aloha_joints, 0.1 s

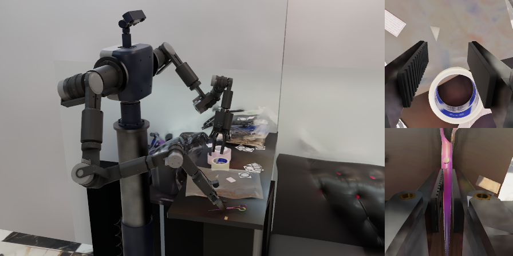R joints -74 57 76 -103 44 74 -11, 576 -306 27, 49 29 -82, 51 -86 0, 7. L joints -132 -94 146 -93 -47 98 29, 458 19 132, -6 -37 -93, -98 18 -1, 38. Camera 944 -1676 892, -32 88 -34, 94 34 0
[-2.299, -1.640, 2.548, -1.625, -0.825, 1.711, 0.515, 0.51, -1.285, 0.988, 1.327, -1.789, 0.770, 1.293, -0.187, 0.10]

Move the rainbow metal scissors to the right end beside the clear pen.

[-2.299, -1.640, 2.548, -1.625, -0.825, 1.711, 0.515, 0.53, -1.290, 0.990, 1.322, -1.781, 0.765, 1.281, -0.190, 0.30]
